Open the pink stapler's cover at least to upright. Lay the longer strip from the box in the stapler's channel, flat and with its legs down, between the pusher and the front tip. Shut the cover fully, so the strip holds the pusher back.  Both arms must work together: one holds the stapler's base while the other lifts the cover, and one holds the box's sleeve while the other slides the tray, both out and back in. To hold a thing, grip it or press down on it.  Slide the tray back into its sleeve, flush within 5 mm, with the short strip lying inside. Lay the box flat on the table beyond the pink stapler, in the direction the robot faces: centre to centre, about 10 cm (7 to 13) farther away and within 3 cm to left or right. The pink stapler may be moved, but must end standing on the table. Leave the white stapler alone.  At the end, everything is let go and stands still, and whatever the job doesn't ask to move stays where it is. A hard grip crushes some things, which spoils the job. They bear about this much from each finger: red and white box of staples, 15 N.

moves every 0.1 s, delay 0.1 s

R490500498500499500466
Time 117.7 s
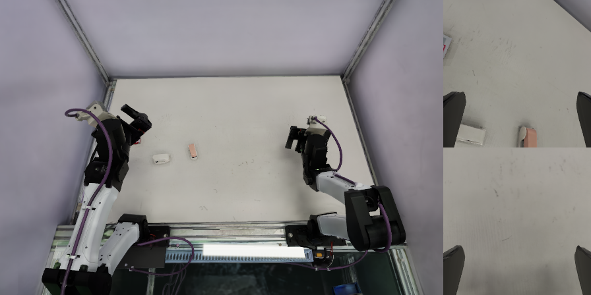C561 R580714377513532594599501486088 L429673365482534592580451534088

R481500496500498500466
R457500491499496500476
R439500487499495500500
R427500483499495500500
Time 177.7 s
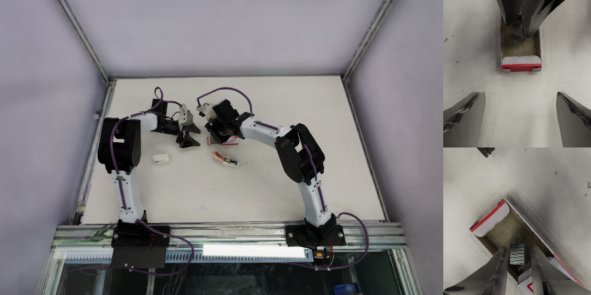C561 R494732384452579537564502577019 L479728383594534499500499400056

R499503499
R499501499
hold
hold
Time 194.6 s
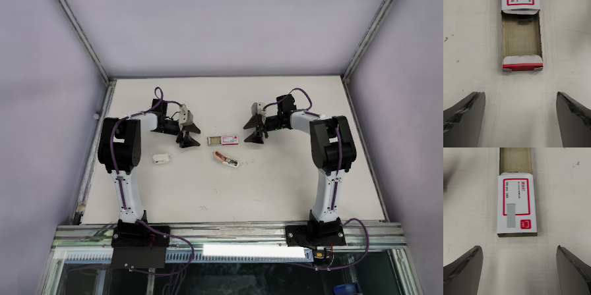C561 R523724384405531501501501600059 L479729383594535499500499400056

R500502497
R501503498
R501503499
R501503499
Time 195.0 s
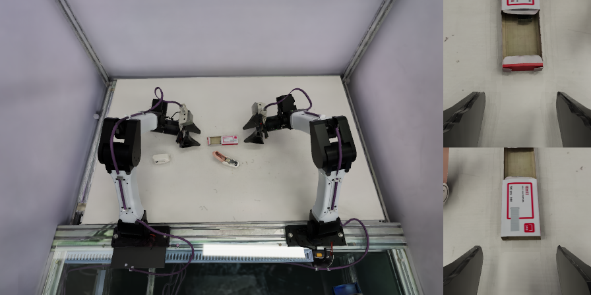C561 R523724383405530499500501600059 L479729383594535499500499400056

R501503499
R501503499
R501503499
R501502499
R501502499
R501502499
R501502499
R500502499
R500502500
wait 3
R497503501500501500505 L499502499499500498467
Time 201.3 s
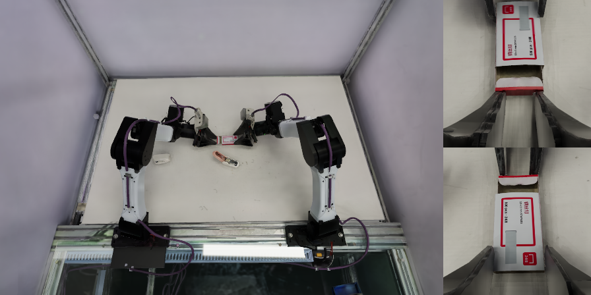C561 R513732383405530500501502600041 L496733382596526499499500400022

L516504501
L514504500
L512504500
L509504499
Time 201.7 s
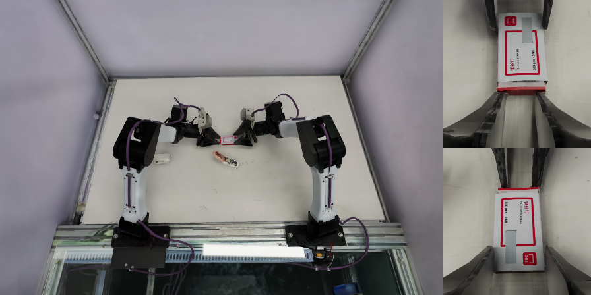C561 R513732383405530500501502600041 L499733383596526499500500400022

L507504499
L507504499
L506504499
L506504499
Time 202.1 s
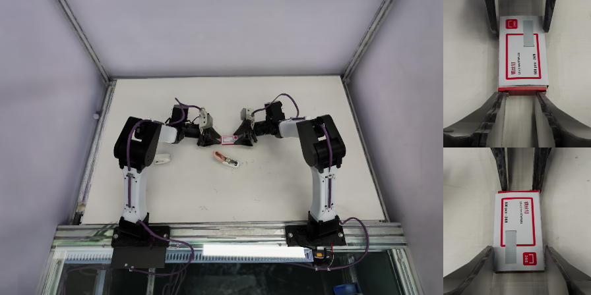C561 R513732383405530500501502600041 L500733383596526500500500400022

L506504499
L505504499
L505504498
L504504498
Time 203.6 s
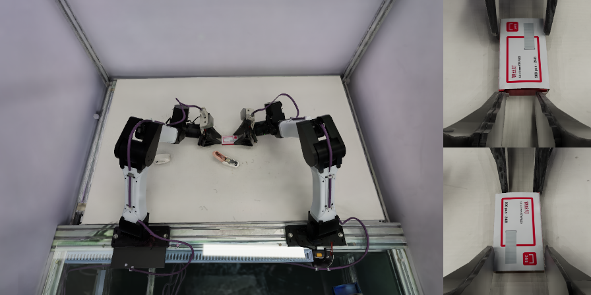C561 R513732383405530500501502600041 L501733383597526500500500400022

L507504498
L507503499
L507503499
L507504499
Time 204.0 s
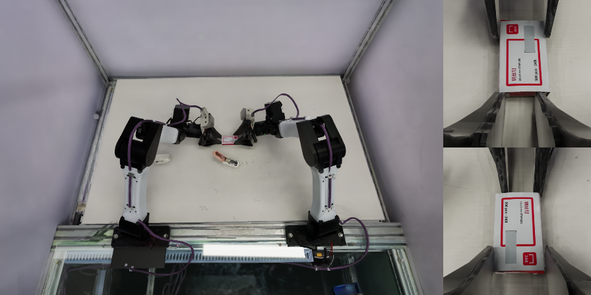C561 R513732383405530500501502600041 L501733383597526500500500400022

L507504498
L506504498
L506504498
L506504498
L506504498
L506504498
L506504498
L506504498
L506504498
L506504498
L506504498
L506504498
R500500500500500500534 L502502498499501500492
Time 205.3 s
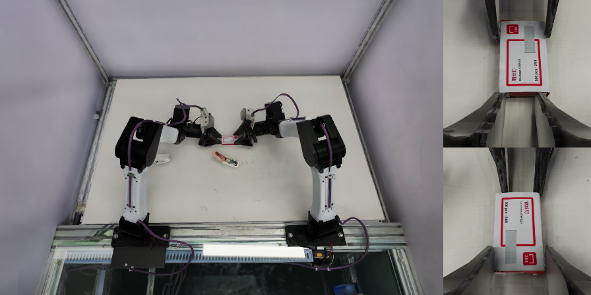C561 R513732383405530500501502600041 L502733383597526500500500400022

R500500500500500500534 L498500498499501500492
R503498500500500500526 L489494498499501500494
R506495500 L479487499
R514487500 L470479490499504502500
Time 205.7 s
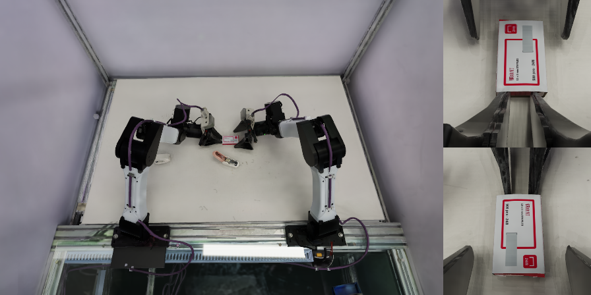C561 R513732383405530500501502600074 L502733383597526500500500400015

R519479500 L462471481499508504500
R522464495502502501500 L456467463501516506500
R522450489503504502500 L456463448503524507500
R513446466504509503500 L464463446505525504500
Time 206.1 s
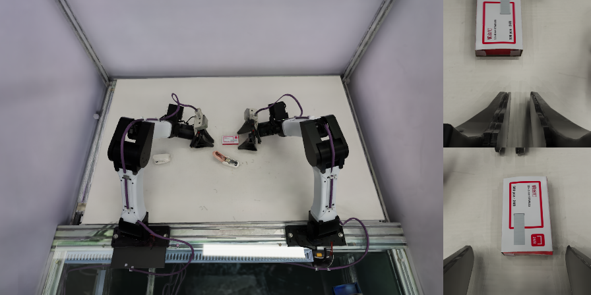C561 R518731381405532501503506600074 L492733377594534492494494400015

R505450446505514504500 L470461448506524502500
R499475438504518504500 L479461463507518498500
R492491445507520504500 L488464481508512495500
R490501469509518504500 L497468497509505493500
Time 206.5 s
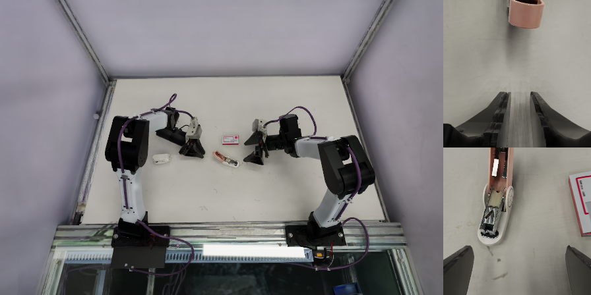C561 R522724360406532510513509599074 L483731363587542472475489404015

R493503488509516504500 L501469509510502492500
R495489511512513505500 L503470515511499492500
R496482519512509505500 L504471517511499491500
R496482517510506504500 L504473516510498492500
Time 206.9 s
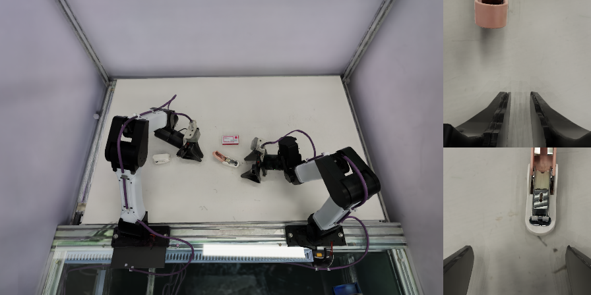C561 R521728351408532522526507596074 L482729360585542469470491405015

R497486512507504503500 L504477513507498493500
R497489509505502502500 L505483507503498494500
R497491507505502502500 L504491503500499496500
R497492505504501502500 L503498500499499497500
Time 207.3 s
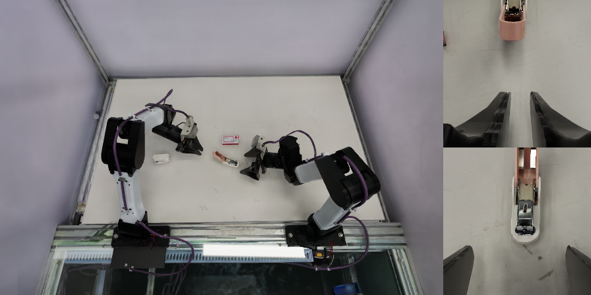C561 R520727353408530526528504596074 L482724364587540473470499404015

R498494504503501501500
R499497502 L501502499
L500503499
L499504499
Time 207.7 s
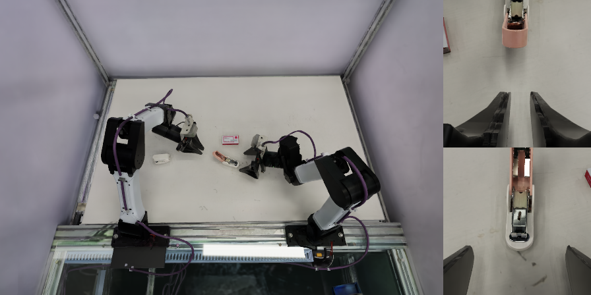C561 R520726354408528527529502596074 L483722364589538473471500404015

L499504499
L499504499
L499504499
L499504498
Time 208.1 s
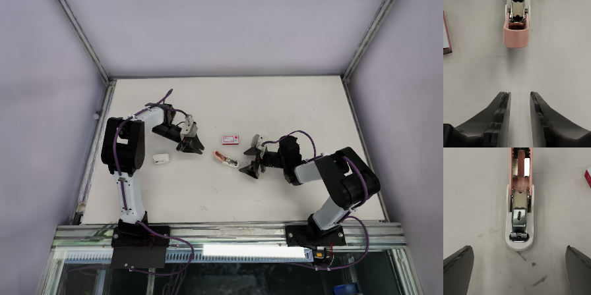C561 R520726354408528527529502596074 L483723364589538473471500404015

L499503498
L499502498
hold
hold
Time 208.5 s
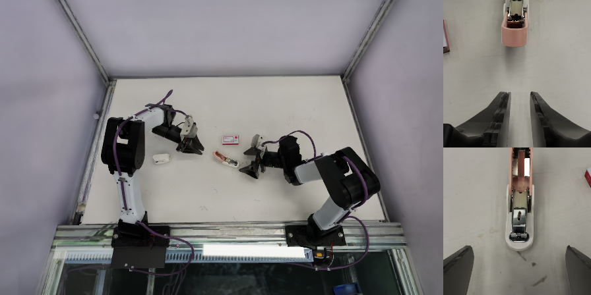C561 R520726354408528527529502596074 L483723364589538473471500404015

R497501500500500501486 L502503500499501501500
R493504501500500501486 L506505500
R487509503500502501490 L512507500499503501500
R483515506 L519510500499504501500
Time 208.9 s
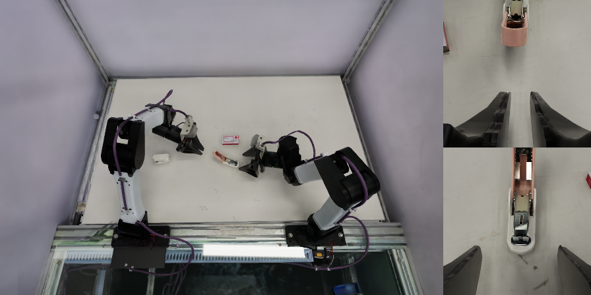C561 R518725354408527527529502596061 L483723364589538473471500404015

R483518508500503500500 L523510498499503501500
R484514511501503500500 L525509498
R488506514503503501500 L521507499
R489501515504503502500 L515505499
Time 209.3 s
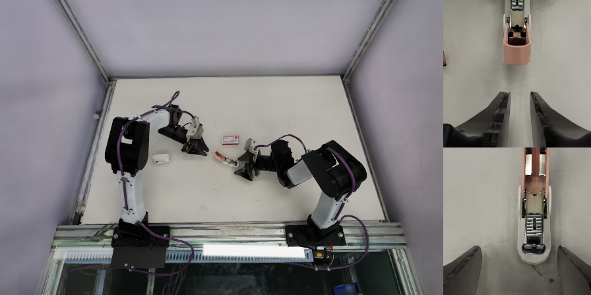C561 R514732352408530526529504596061 L488725363588538471469498405015

R493499513503503502500 L510502501
R495499511502502502500 L507499501
R496498509 L506498500
R497498509 L505498499
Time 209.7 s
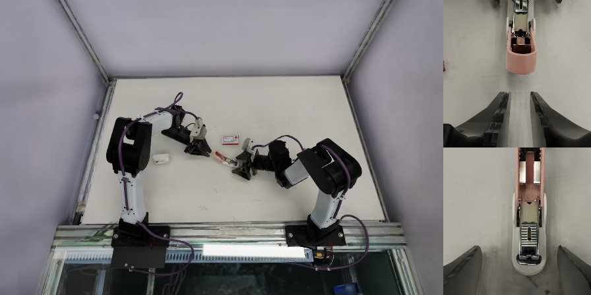C561 R512732354409529528530503595061 L490727363588539471470497405015

R497499508 L505498499
R497500508 L505497498
R498500507 L505497499
R499500504 L503497499
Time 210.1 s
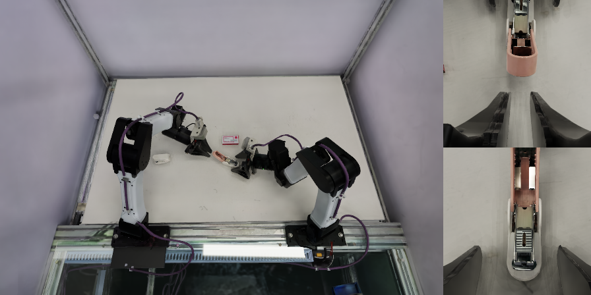C561 R512732355408528529531502595061 L491727363588539471470497405015

R500499502 L501498500
L500498501
L500498501
L500498501
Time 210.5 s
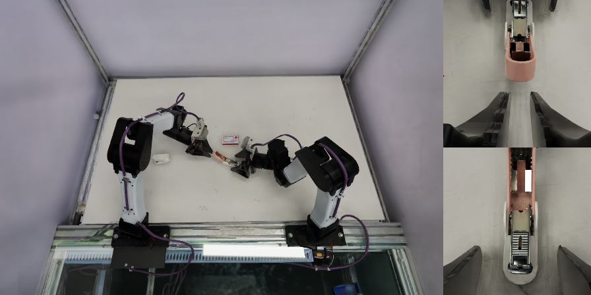C561 R511732356408527529531502595061 L491727362587539471469498405015

L500498501
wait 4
R501500500500500499492
R501500500500500499492
R501501500500500499484
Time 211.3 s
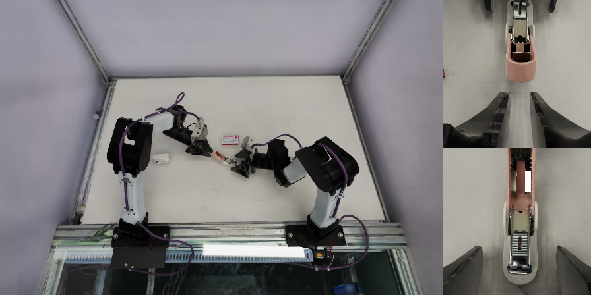C561 R511731356408527529531502595056 L491727363588538471469498405015

R501501499500500499484
R500500499500500500484
R500500499500500500484
R500500500500500500484
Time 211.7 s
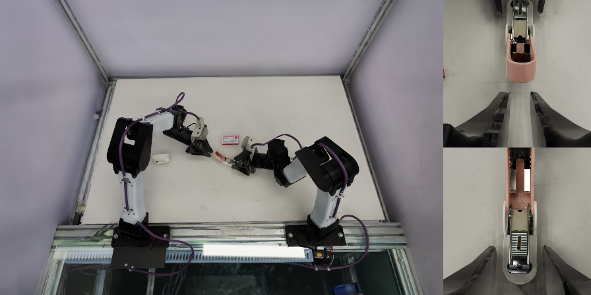C561 R512732356409528529531502595035 L491727363588538471469498405015

R501500500500500500485
R501500500501500500491
R500500499501500500492
R500500499500499500492
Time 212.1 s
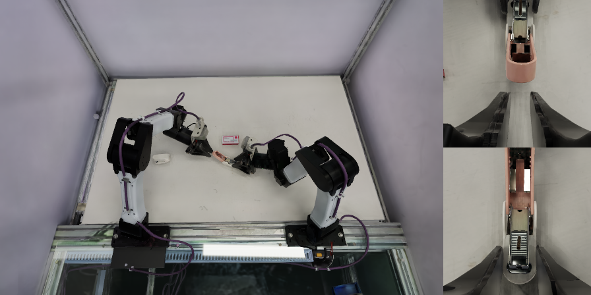C561 R512732356409528529531502595027 L491726363588538471469498405015

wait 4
L502499499
L505497499
L510494497
L515491496
R499501499 L518488494
R500502499 L518489492
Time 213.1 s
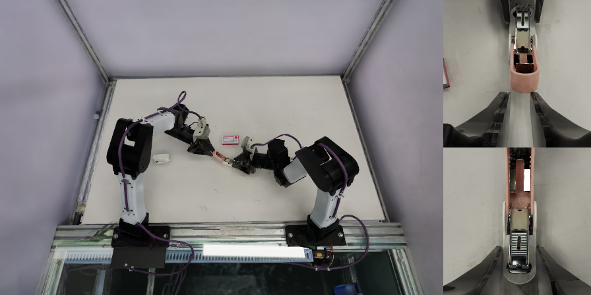C561 R512732356409528529531502595027 L494724362588538471469499405015

R500502499 L519491492
R499502499 L520493492
R500502500 L521497492
L522500492
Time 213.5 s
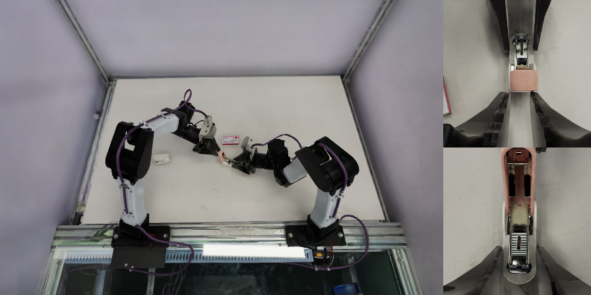C561 R511732356408528529530502595027 L500720360588538470468499405015

L522505493
L522508494
L521511496
L519513498
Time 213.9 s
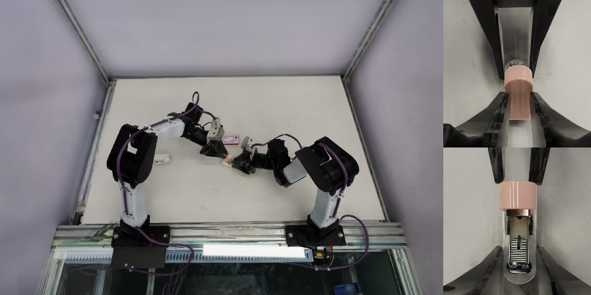C561 R511732356408528528530502595027 L507720357588537469467497406015

L514513500502498502500
L510513502502498502500
L505512504502497503500
L501513504502497504500
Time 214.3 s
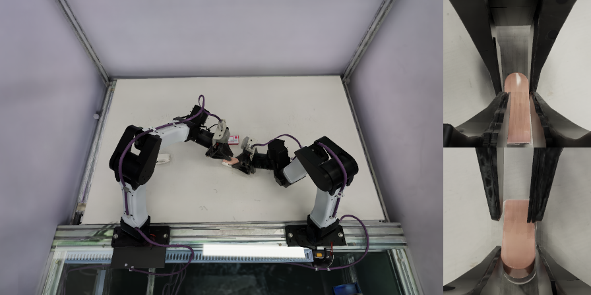C561 R511732356408527528530502595027 L511720355588535468467498406015

L499514503501497504500
L499514503501497504500
L499513503501498504500
L499513503501498504500
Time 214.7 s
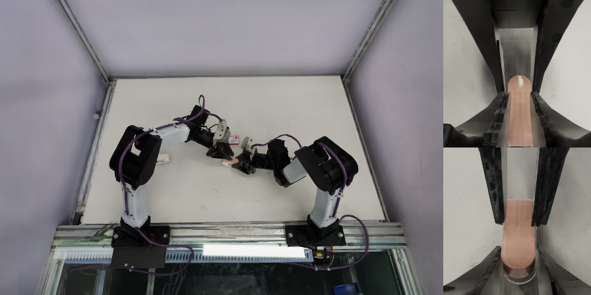C561 R511732356408527528530502595027 L512720355588535469467498406015

L499512503501498504500
L499511502501498503500
L499509500
L499506500
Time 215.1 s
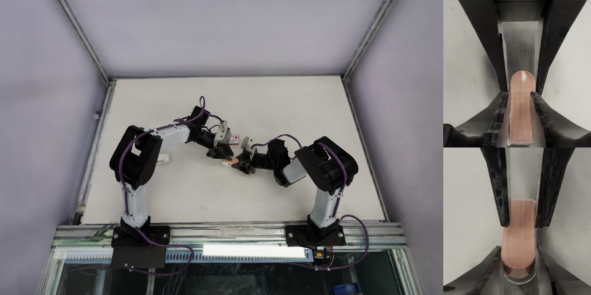C561 R511732356408527528530502595027 L512722356588538471469499405015

L500502501
hold
hold
hold
hold
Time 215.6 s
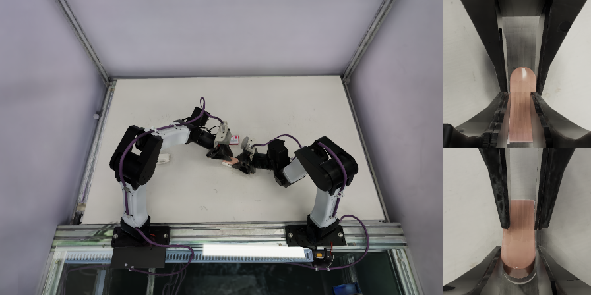C561 R511732356408527528530502595027 L511723356588539471470499405015

hold
hold
hold
R500501499500501500540 L497495501
R500501499500501500540 L494491502
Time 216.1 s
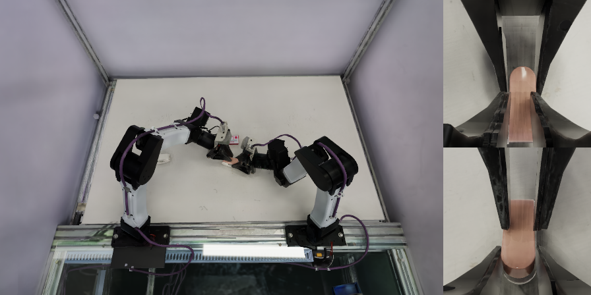C561 R511732356408527528530502595031 L511724356588539471470498405015

R504498498500500500531 L480483506
R507491497 L468474510
R519481493 L451467518
R529472488 L440464517501502498500
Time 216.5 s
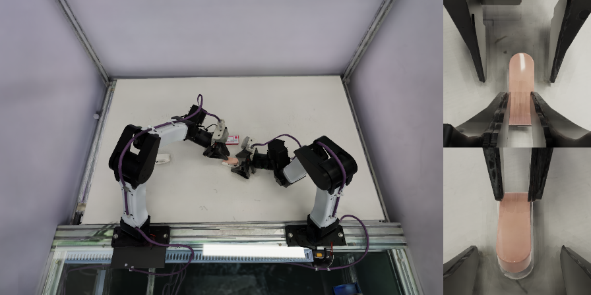C561 R513733356409529530532503595066 L506722359587541472470497404015

R537457481502497501500 L448469507499503497500
R538447478503495502500 L460478496497505497500
R531456476502494501500 L479488485494505497500
R523472473499493500500 L492491484495505497500
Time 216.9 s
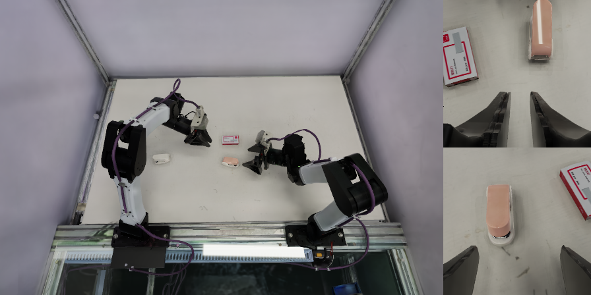C561 R525719357410526536537499593066 L490715367587542475472501404015

R510494474495492499500 L499490488496503496500
R503504479494493499500 L501489493498501496500
R498502485497494500500 L502489496498501496500
R497497490501494501500 L502490497498500496500
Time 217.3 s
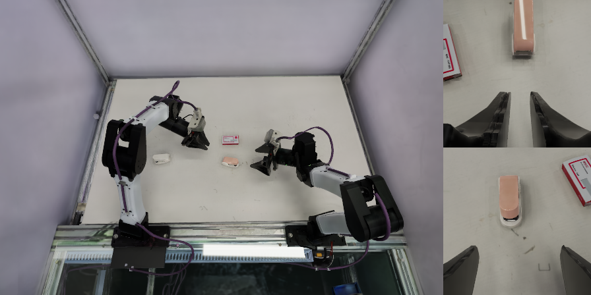C561 R530716352410529533535503594066 L489715364586542471469499405015

R496494493503495502500 L502490498499500496500
R496492494504495502500 L502494498
R497492495504496502500 L501496498
R498493497503497502500 L500498499
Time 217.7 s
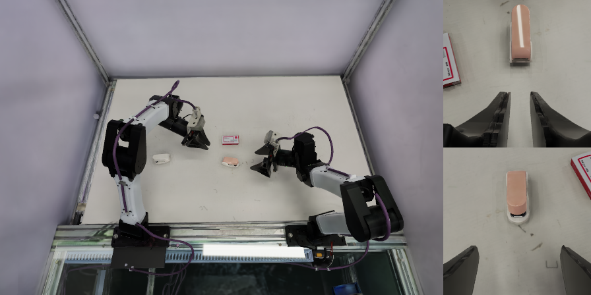C561 R529716351409529530532503595066 L489712363587538470468498405015

R498495498502498501500
hold
hold
hold
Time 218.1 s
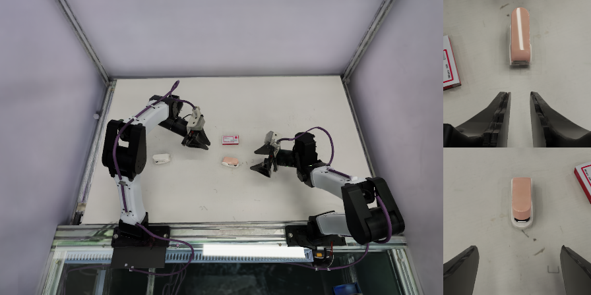C561 R529714350408528529531502595066 L490712363588538470468498405015

hold
hold
hold
hold
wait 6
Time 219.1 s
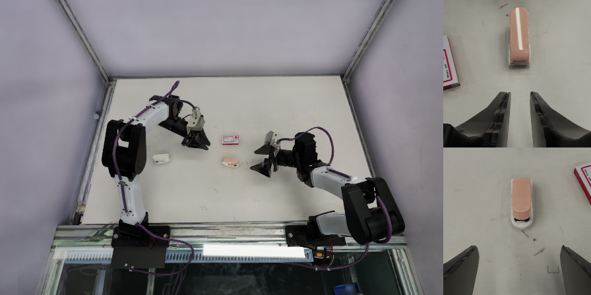C561 R529714350408528529530502595066 L489712363588538470468498405015

done
